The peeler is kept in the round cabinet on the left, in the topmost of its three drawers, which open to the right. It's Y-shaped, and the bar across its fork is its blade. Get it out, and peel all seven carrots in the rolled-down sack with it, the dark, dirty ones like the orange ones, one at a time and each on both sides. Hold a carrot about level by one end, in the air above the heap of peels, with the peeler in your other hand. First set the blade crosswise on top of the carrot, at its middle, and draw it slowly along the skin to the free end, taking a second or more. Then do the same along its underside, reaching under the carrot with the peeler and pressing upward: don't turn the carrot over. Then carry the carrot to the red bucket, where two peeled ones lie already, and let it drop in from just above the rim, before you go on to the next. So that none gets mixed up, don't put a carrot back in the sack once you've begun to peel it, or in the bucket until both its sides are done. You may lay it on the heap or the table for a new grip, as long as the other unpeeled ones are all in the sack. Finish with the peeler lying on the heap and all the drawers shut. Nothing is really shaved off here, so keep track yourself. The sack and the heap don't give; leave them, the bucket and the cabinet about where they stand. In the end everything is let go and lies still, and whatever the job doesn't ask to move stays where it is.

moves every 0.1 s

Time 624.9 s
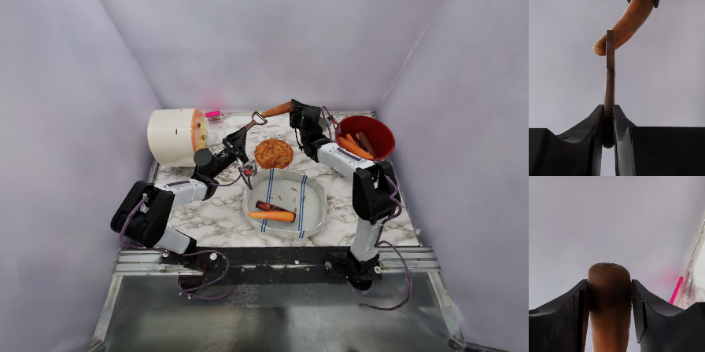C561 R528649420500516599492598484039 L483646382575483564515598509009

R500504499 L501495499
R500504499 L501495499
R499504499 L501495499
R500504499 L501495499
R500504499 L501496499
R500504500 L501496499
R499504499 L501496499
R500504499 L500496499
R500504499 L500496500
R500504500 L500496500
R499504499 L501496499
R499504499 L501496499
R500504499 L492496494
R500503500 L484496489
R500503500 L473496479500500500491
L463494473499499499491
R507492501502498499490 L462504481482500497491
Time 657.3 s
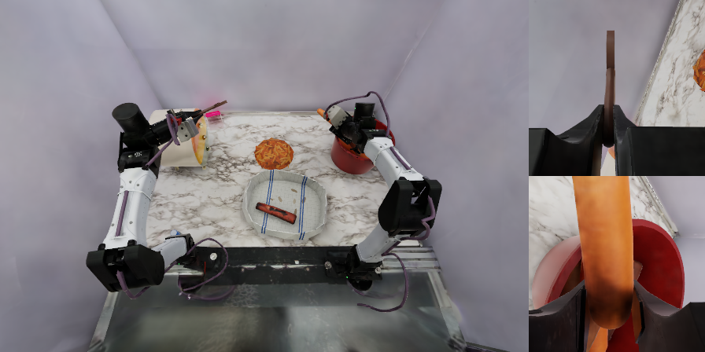C561 R584666401496563578560439552036 L450618375578506562538574445009

R569501476478539512490 L464531482408510473491
R568516473474539513490 L467528479413509473491
R564522471474537512490 L472527476421508474491
R560520471475535511490 L477527473428507475491
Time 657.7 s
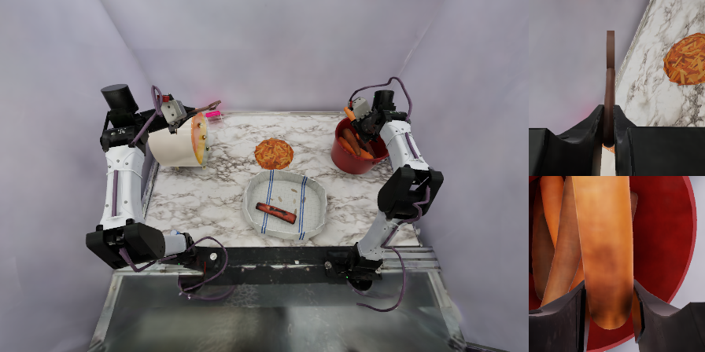C561 R606671397515581557581457539036 L445618378579519558539557428009

R543511475482528509490 L482526470434506475491
R529504480488521507490 L488525469440505476491
R512498485494513505490 L493525467446504476491
R503493491498508503490 L498525468451504477491
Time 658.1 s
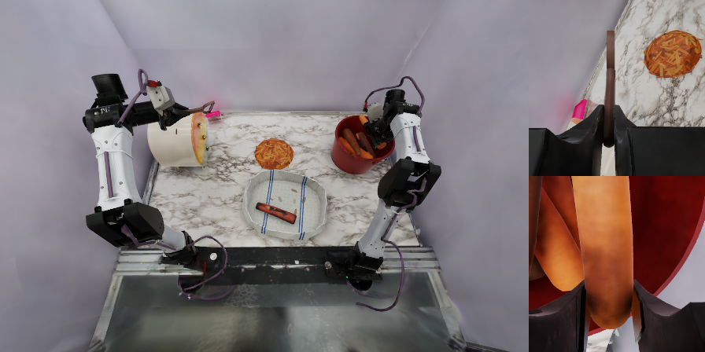C561 R617675391520590539590467530036 L439618378581526553541540418009

R499490499502505501490 L504526468456504479491
R500490502504505501490 L509527470461504481491
R500490505505504500490 L513527471466503483491
R500489506505504500490 L513524474469503484491
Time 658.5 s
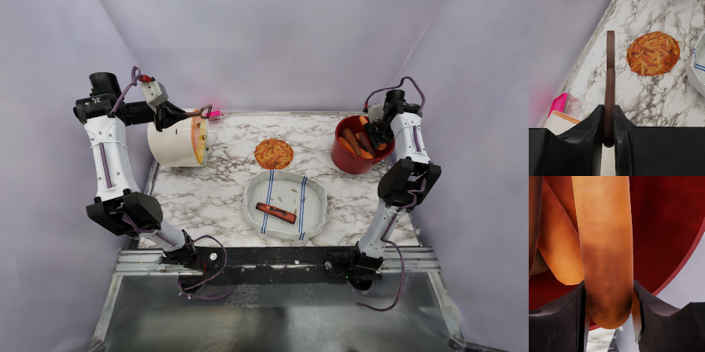C561 R616675389520591537591469528036 L438619375582528549542528414009

R501489506505503500490 L511522478472502485491
R500490506504502500490 L511521479473502485491
R500495503 L510520481474502485491
R500498502 L510520481474502486491
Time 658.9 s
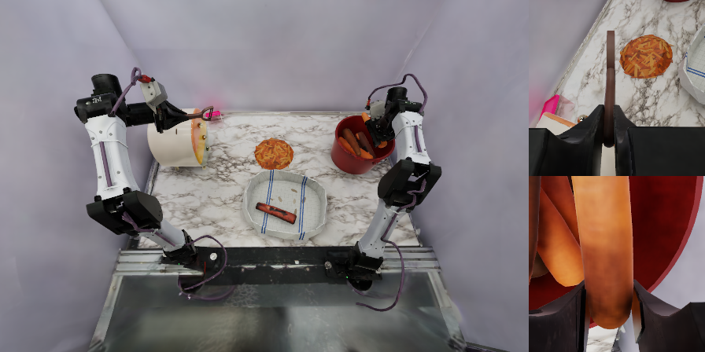C561 R617673391521589540591468525036 L439621375584526547542523412010

L508519482476501488491
L507514480480500491491
L507507479484500494491
L507505480486500495491
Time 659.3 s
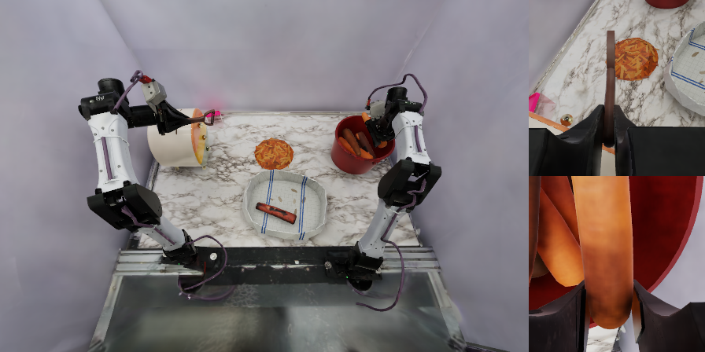C561 R617673391521589540591468524036 L439624374586526543542511410010

L506504482488500496491
L505503486491500497491
L504502489493500498491
L503501492496500499491
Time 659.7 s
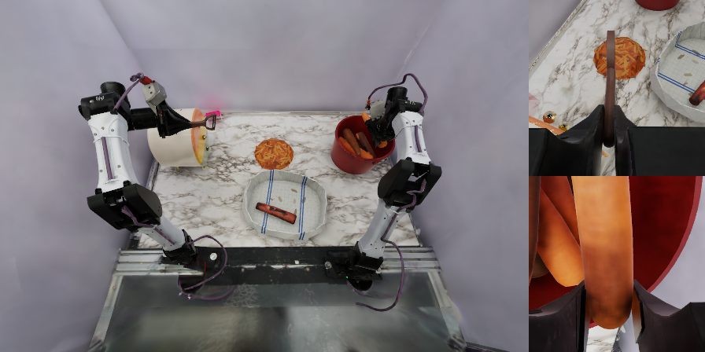C561 R617673391521589540591468524036 L441625371587526541542503409010

L502500495
L501499497
hold
hold
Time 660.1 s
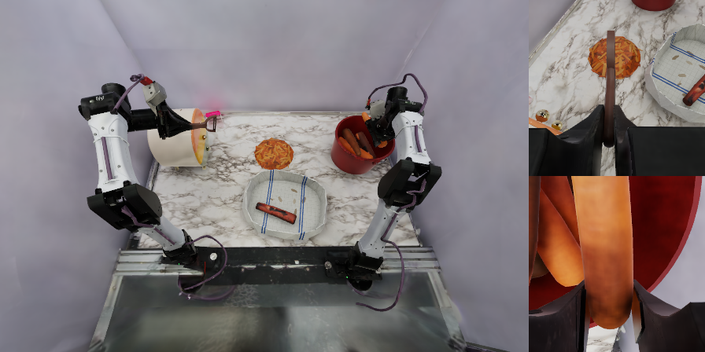C561 R617673391521589540591468524036 L441625370587527541542500409010

hold
hold
hold
hold
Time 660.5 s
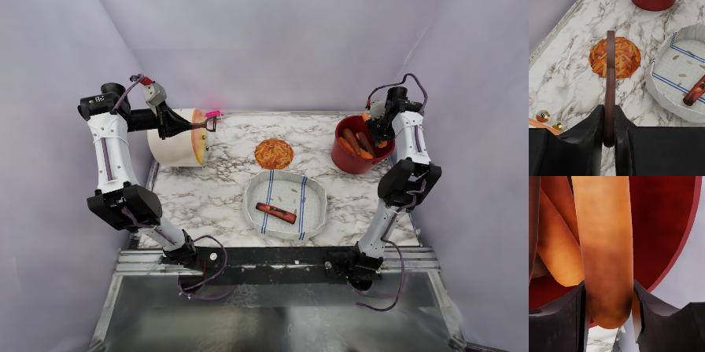C561 R617673391521589540591468524036 L441625369587527541542501409010

hold
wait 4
R500500500501500500520
R500500500501500500520
R500500500500500500519
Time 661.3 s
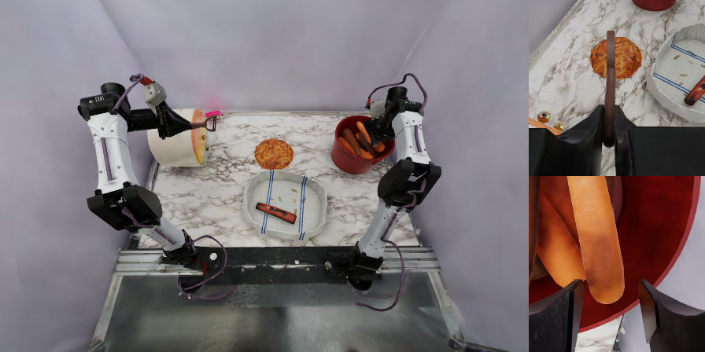C561 R617673391521589540591467524054 L441625370587527541542502409010

hold
R499501497
R499501497
R499501497
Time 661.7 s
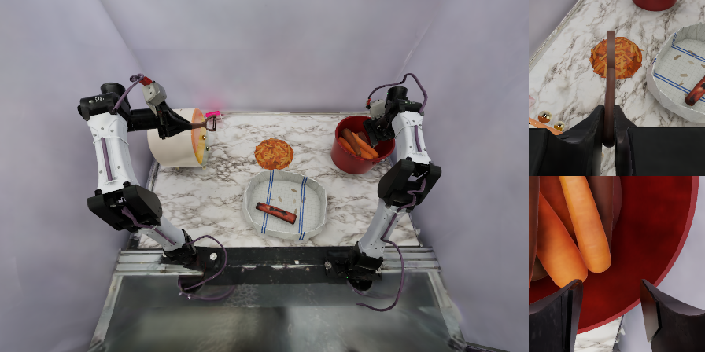C561 R617673392521589541591467524055 L441625370587527541542502409010

R497500496
R496499495
R481492484497495501500
R467485474496492501500
R451477462494488502500
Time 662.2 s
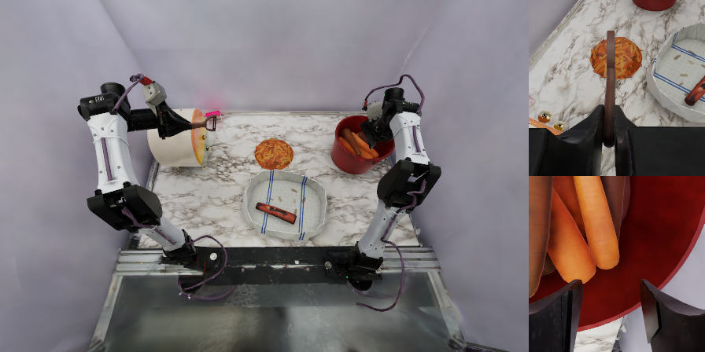C561 R612673389519590539590468529055 L441625370587527541542502409010

R442467454494486502500
R439468451494485503500
R440477447492485503500
R440493445489485503500
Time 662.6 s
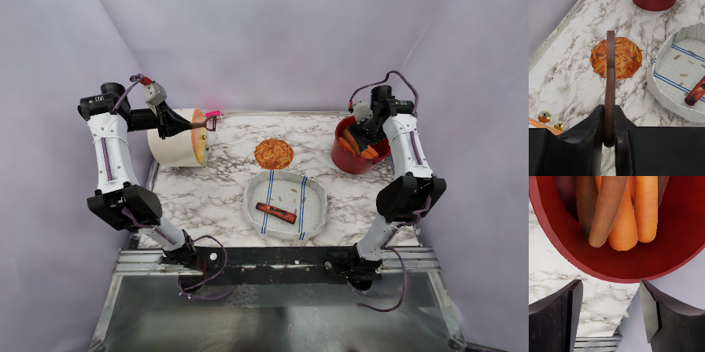C561 R594662377513591540585469543055 L441625370587527541542502409010

R441503444488485503500
R440511444488486504500
R441514445489486504500
R441514446490487504500
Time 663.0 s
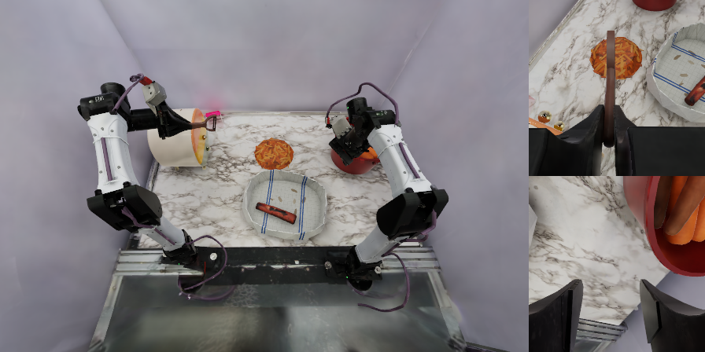C561 R576664363505595532575475561055 L441625370587527541542502409010

R441514447491488504500
R441515447491489504500
R443516447490490504500
R444516447490491504500
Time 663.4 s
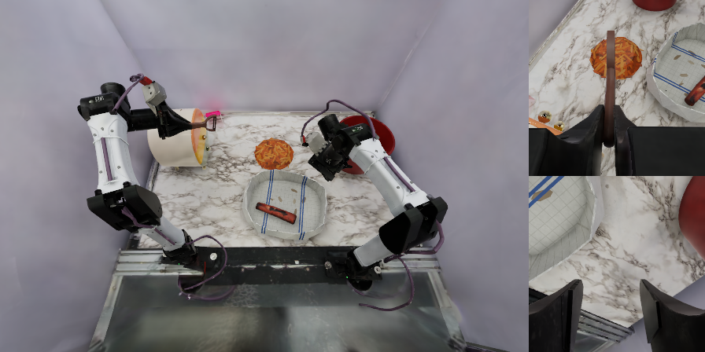C561 R556668349498596526564481575055 L441625370587527541542502409010

R445517447489491503500
R448522447489491503500
R450525448489491503500
R455534452490491503500
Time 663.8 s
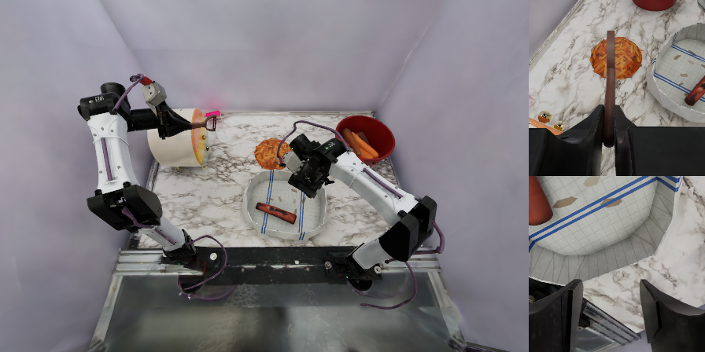C561 R541674336494598518553488584055 L441625370587527541542502409010

R455538458491491504500
R459544464492492504500
R461547469492492504500
R470541477493495503500
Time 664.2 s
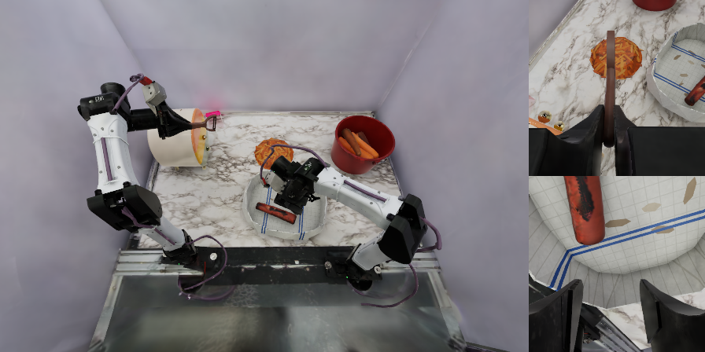C561 R527686323490599510540495592055 L441625370587527541542502409010

R478534483494497502500
R488521490496500501500
R494513493497501501500
R499510493496502500500
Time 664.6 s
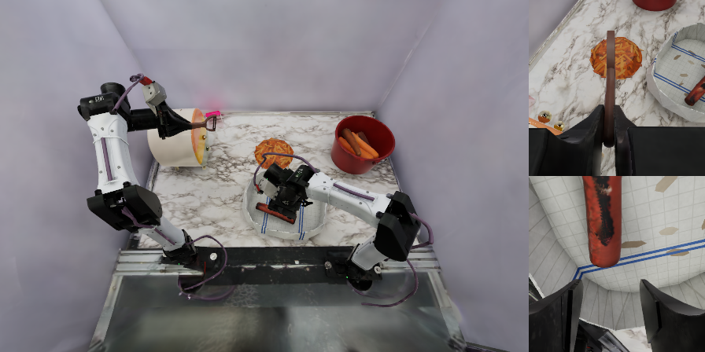C561 R522690322487599509537496593055 L441625370587527541542502409010

R501510492495502499500
R503510491495502498500
R503510491495502498500
R504509492496502498500
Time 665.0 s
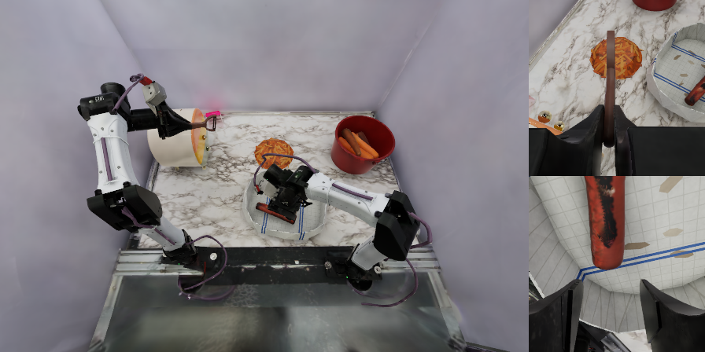C561 R523692321487599507538498593055 L441625370587527541542502409010

R502505495497501498500
R501502497
hold
hold
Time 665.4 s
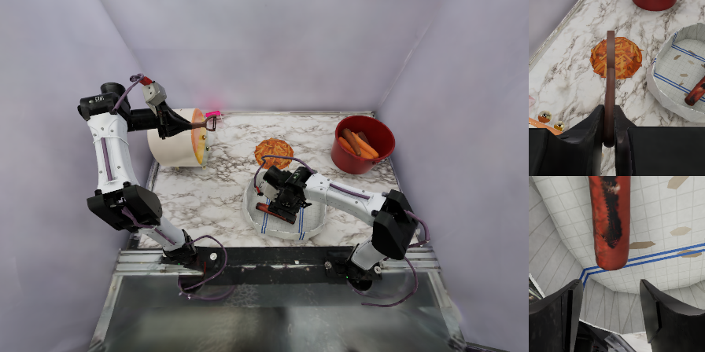C561 R523693319489599505539500592055 L441625370587527541542502409010

R500498500
R500498500
R501498500
R501498500
R501498500
R500498501
R500498501
R500498501
R499498502
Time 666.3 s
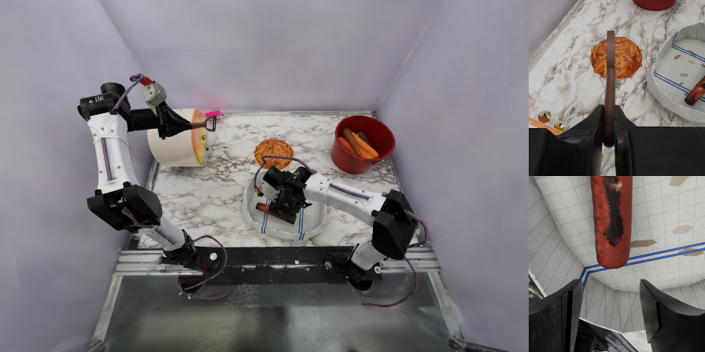C561 R523693319489599505539500592055 L441625370587527541542502409010

R499498502
R499498502
R499499502
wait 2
R499513501
R498525501
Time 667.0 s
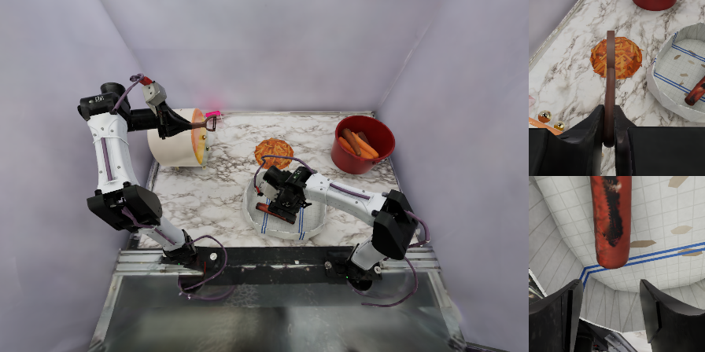C561 R523693320488599505539500592055 L441625370587527541542502409010

R498537501
R499545499
R498543500500500500505
R496537502501500502505
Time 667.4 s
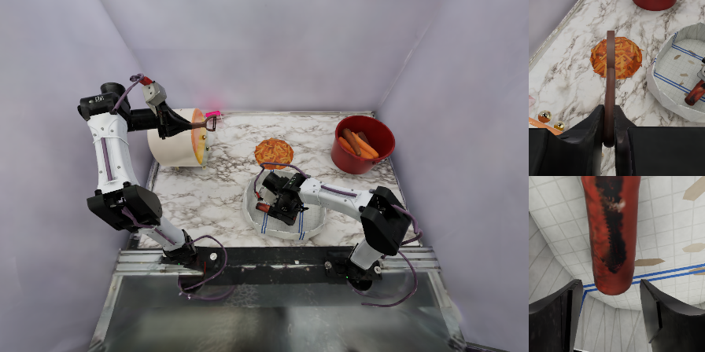C561 R523704319490599504539500592057 L441625370587527541542502409010

R495525502502500503500
R497516502
R498509501
R500507500
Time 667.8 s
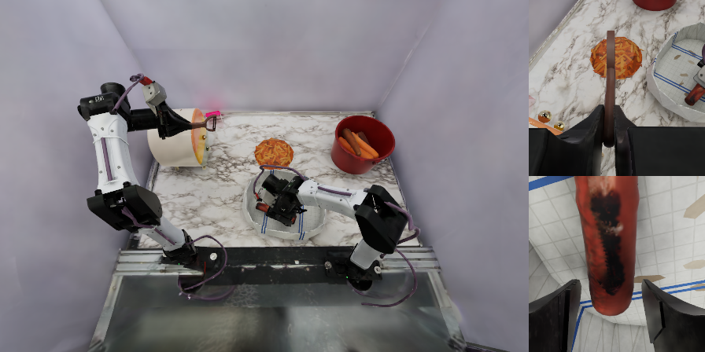C561 R522707320488599505539500592059 L441625370587527541542502409010

R501508498
R502508497
R502506497
R502504498
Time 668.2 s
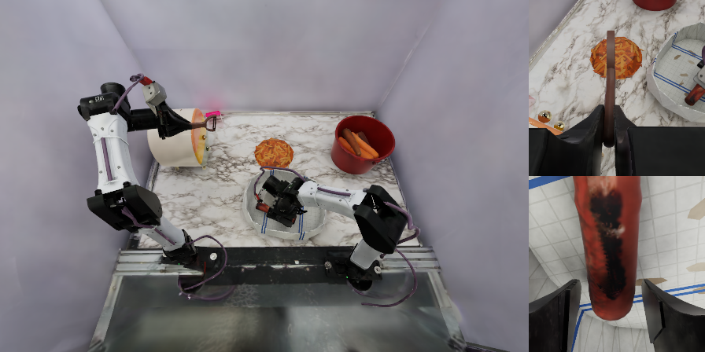C561 R522708320488599505539500592059 L441625370587527541542502409010

hold
hold
hold
hold
hold
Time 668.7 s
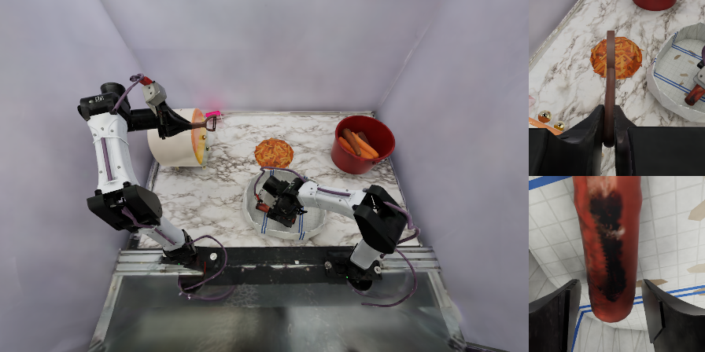C561 R522709320488599506539500592059 L441625370587527541542502409010

R500500499500500499460
R500500499500500499460
R500500500500500499460
R500500499499500500461
